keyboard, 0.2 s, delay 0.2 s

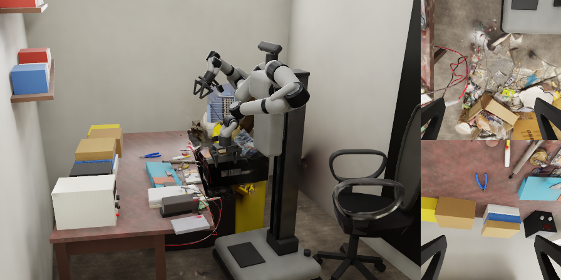R -63 493 2046, -52 83 -20, 37 1 -93, 89. L 69 707 1633, 3 100 0, 93 -3 37, 89. Camera 822, 0 34 94, 100 0 0

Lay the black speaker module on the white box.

L> a22 f12 w11 k1 e5
